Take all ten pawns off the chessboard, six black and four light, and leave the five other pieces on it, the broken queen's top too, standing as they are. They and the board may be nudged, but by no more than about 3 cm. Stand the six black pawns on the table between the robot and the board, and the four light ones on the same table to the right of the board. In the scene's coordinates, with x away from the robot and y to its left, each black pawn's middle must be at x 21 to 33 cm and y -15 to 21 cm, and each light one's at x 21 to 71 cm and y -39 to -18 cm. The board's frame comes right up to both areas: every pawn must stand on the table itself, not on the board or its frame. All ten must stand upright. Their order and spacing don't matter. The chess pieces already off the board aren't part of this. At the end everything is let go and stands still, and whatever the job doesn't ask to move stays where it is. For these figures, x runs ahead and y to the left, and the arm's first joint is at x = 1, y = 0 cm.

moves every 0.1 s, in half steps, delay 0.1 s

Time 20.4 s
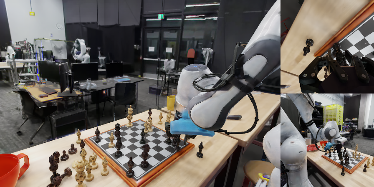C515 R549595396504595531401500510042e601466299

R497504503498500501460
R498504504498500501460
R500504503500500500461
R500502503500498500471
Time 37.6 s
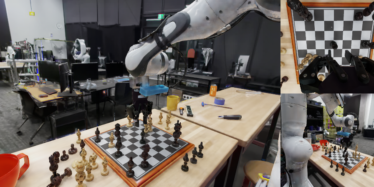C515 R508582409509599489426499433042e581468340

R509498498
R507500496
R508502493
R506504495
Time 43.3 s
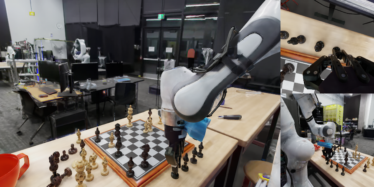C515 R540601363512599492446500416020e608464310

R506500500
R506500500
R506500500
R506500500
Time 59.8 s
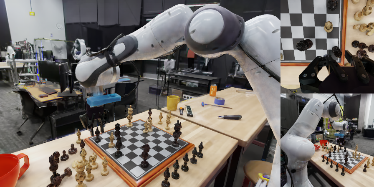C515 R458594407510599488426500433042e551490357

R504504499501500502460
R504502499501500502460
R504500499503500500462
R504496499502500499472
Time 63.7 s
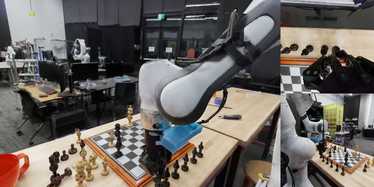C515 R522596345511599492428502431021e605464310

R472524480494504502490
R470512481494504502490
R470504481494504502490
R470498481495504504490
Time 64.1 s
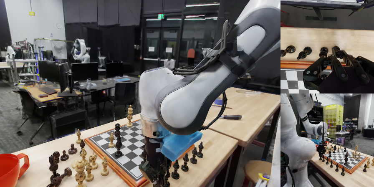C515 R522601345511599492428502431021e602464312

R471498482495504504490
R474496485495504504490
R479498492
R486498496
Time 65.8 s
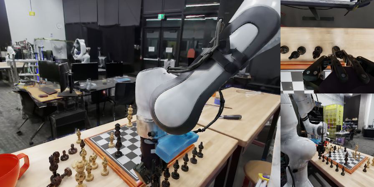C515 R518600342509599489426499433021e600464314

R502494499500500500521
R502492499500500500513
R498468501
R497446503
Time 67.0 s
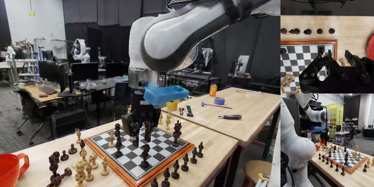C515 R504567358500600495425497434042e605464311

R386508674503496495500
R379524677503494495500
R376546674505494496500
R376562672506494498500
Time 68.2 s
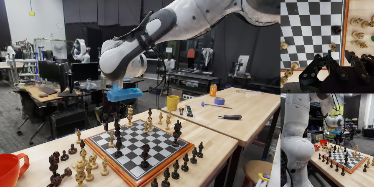C515 R476581396499600498425498434042e573470340

R502506514503496497500
R501508510
R501508507
R501506504
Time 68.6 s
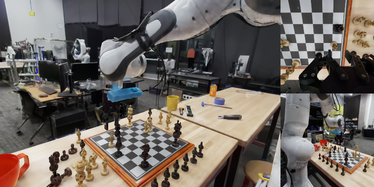C515 R476581397500600500426500433042e572470341

R500502503
hold
hold
hold
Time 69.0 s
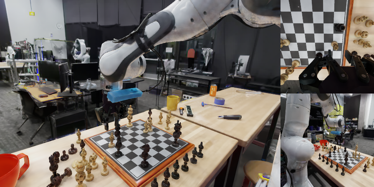C515 R476582398500600500426500432042e571471342

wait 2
R500520497
R499540498
R499560498
R499574498
R500570500
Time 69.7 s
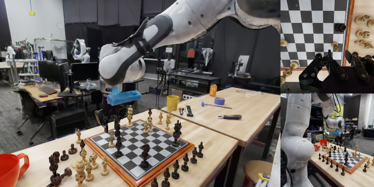C515 R476586398500600499426499432042e570472343

R502560499
R502538499
R502520499
R503508497
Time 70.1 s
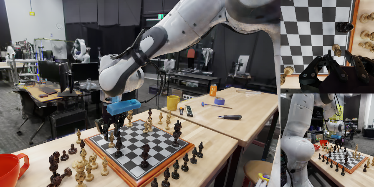C515 R476594398501600498427499432042e567474345

R503502497
R503502497
R503502497
R505504496503502500460
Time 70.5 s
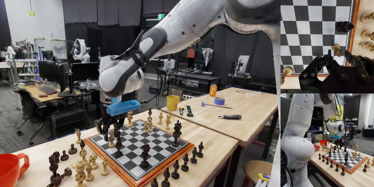C515 R475595398500600499427499432042e567474346

R505504496503502500460
R505502496503502500461
R502498496500502500471
R502496496500502500480
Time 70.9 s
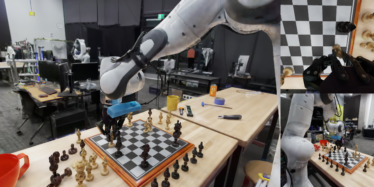C515 R476596398500600500427500432020e567474346

R502496496500502500480
R502496496500502500480
R502496496
R502496496
R502496499
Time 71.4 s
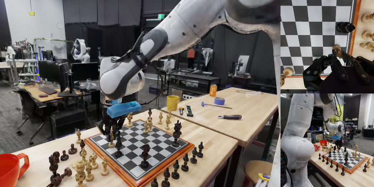C515 R476596398500600500426500432020e567474345

hold
hold
hold
hold
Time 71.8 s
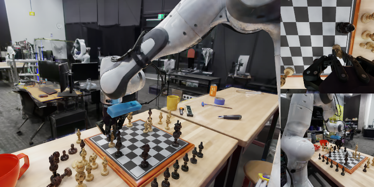C515 R476595398500600500426500433020e568473345

hold
R499484498
R499466498
R503440500
R510420499
R538406507497504497490
R566400514496506498490
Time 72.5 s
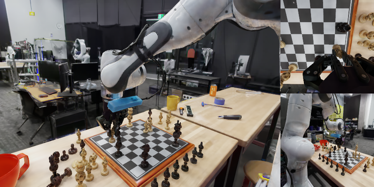C515 R477587399500600502426501433020e572471342

R607418526494506500490
R642440532496506501490
R668466534496506501490
R679482532496504501490
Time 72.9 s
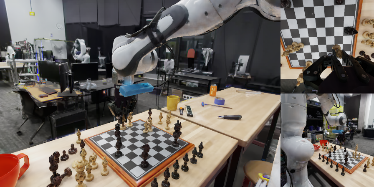C515 R491576404500600502423502437020e580467336

R678488528494504502490
R675488527494504502490
R671486529495504504490
R668486528497504503490
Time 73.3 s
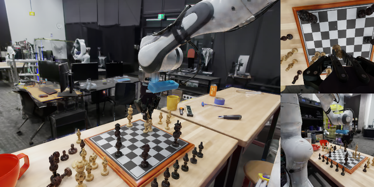C515 R518575411501600501420502440020e592464329

R667484530497504503490
R668484531
R671486534498502501490
R672488539500502500490
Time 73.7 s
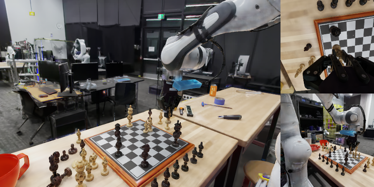C515 R546573418499600500417499445020e602463322

R670508540502502499490
R666528538500502497490
R631570532
R594604529502500496490
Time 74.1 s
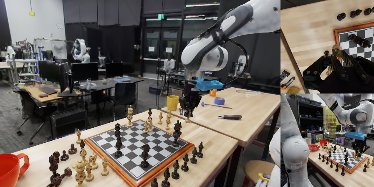C515 R570576422498600499414498449020e605464320

R554616522
R527618519
R514598519500496494490
R510578521
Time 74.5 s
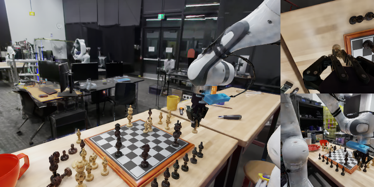C515 R576592422499600500414499450020e603464325

R507558523
R506544522
R504528520
R502518517
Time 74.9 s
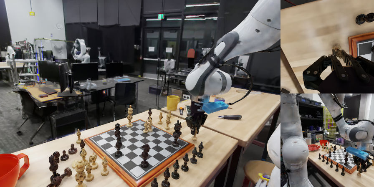C515 R576599423501600500414501450020e600464331

R502510517
R500506516
R500506516
R500506516
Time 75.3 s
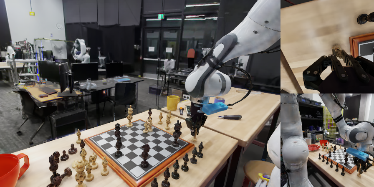C515 R576600423501600500414501449020e600464332

R502504514
R502504514
R503502513
R502500509
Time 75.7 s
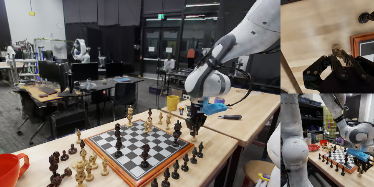C515 R576601424500600500414500448020e599464333

R501498504
hold
hold
R497498497
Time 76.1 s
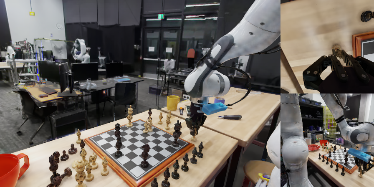C515 R577601426500600500415500448020e599464334

R497498497
R497498497
R499498496
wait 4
R500496497498500501522
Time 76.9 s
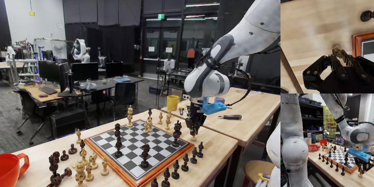C515 R577601425500600500415500448020e599464334

R500496500498500501522
R500494500500500500522
R500492500500500500520
R500468500500500500511
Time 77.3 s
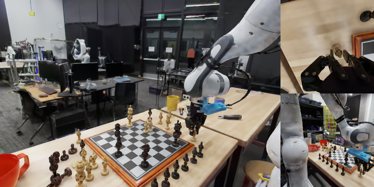C515 R577601425500600500414500448040e599464334

R500446500
R493410504
R487384506503504500500
R449376518502510499500
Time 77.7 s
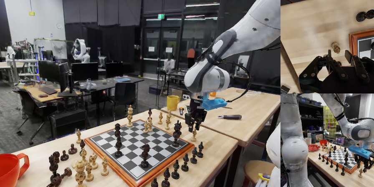C515 R575594426499600499414499448042e600464331

R414378530503514497500
R375410545502516496500
R346446555500516497500
R327478563497516497500
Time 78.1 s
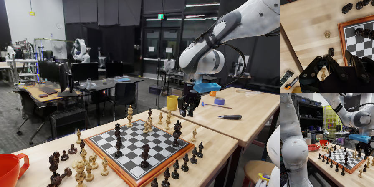C515 R563576430498600501412499453042e601464326

R321502572496518495500
R320516577496518495500
R322522581496518495500
R356548570496516495500
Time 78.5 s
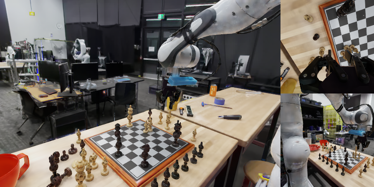C515 R534573438498600501409499459042e590466338

R391572558496516495500
R436564540496512495500
R467546529497510497500
R481522524502506499500
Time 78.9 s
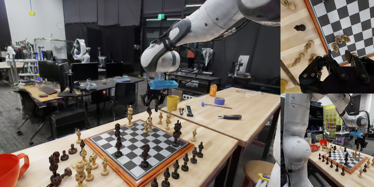C515 R522581443500600498407499464042e581470348

R487506519503506500500
R491500514
R492502509
R494506508
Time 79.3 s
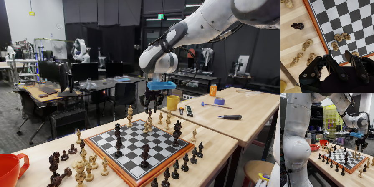C515 R521581444500600499406499465042e580471350

R495508507
R497508505
R498504504
hold
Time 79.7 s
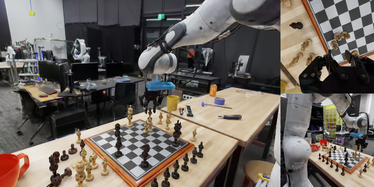C515 R521582445500600499406500466042e579471351

hold
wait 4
R504522499
R504542499
R504562499
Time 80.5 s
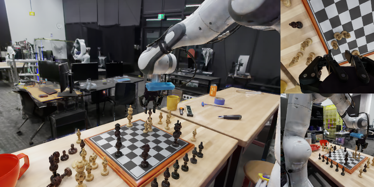C515 R520582446500600500406500466042e579472351

R505576496
R505570496
R503560495
R502536496
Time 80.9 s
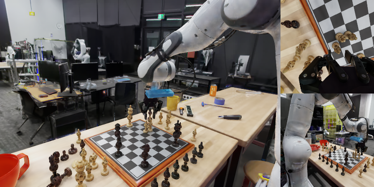C515 R521592446501600500406500466042e577474354

R502518496
R502506493
R502502493
R502502493
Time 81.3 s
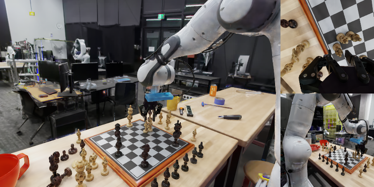C515 R521595446501600500406500467042e575475356

R502502493
R502502493501498502460
R503502495501498502460
R503500495500496500462
R502498496500498500471
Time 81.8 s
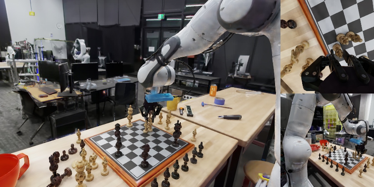C515 R521596446500600500406500467025e575475356

R502496496500498500480
R500496497500498500480
R500496497500498500480
hold
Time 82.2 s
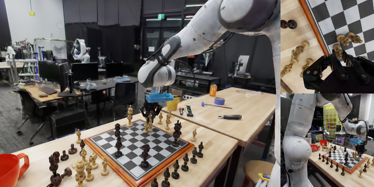C515 R521596445500600500406500466021e576475355

hold
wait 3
R500484500
R500466500
R501438502500504500490
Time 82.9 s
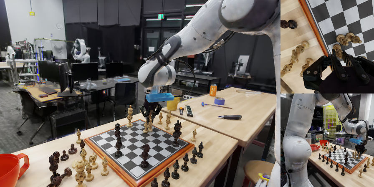C515 R521595445500600500406500465021e576474355

R503418500
R521390503499514498490
R538372507499524498490
R583374516497534497490
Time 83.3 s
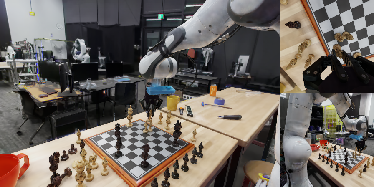C515 R521584445499600501406499467021e580471350

R622384521497540497490
R656416526497542497490
R675444527499544496490
R683480524499544496490
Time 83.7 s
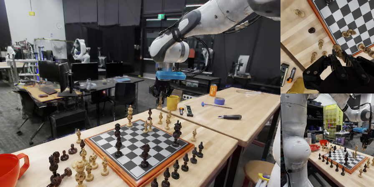C515 R540566449498600500401498486021e588467343

R683506518499544496490
R670548516498542494490
R655578516500542494490
R618614516500542494490
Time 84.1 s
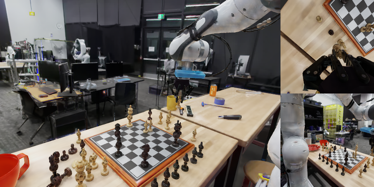C515 R566569452497600499400498505021e594466342

R588640516500540494490
R553640515500536494490
R530630516500532497490
R514604517500526497490
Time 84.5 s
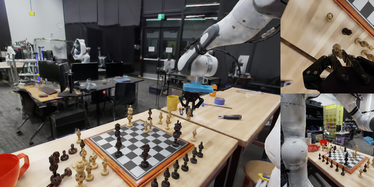C515 R577588451499600499402499521021e593467346

R509580519500520497490
R509558519500514497490
R506546519502510499490
R504530517502508499490
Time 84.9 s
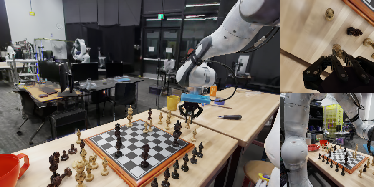C515 R577598451499600499404500527021e591470352

R506520516502508499490
R505512514502506499490
R505508514502506499490
R505508514502506499490
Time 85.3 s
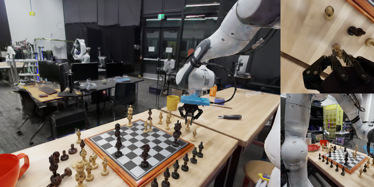C515 R577599452499600499404500527021e590470353

R505508514502506499490
R505508514
R505508512
R502504509
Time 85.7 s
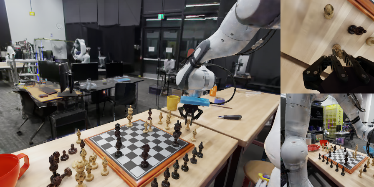C515 R578600452500600500404500529021e590471354

R499500508
R498498507
R498498504
hold
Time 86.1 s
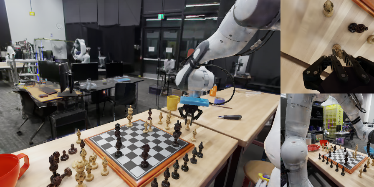C515 R578601454500600500405500530021e589471355

hold
R499500496
R499500496
R499498496
R499498496
R499498496
R499500496
R499498496
R500498497500500500522
R501496502500500500522
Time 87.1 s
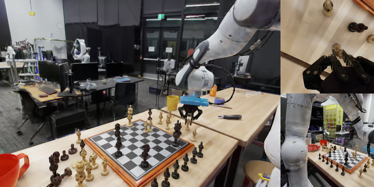C515 R578601454500600500405500530021e589471355

R501494502500500500522
R501492502500500500520
R501470502500500500511
R501448502
